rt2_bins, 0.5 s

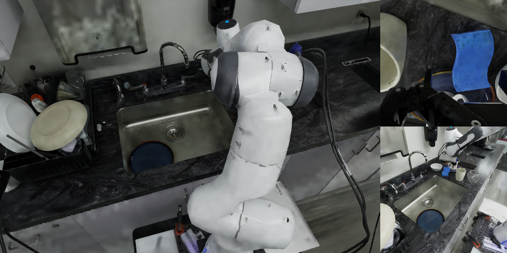R 633 -259 118, 12 -26 -96, 94 34 3, 85. Camera -179 170 868, 62 -17 -76, -26 -97 0

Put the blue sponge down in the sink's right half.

0 134 124 110 127 126 121 9
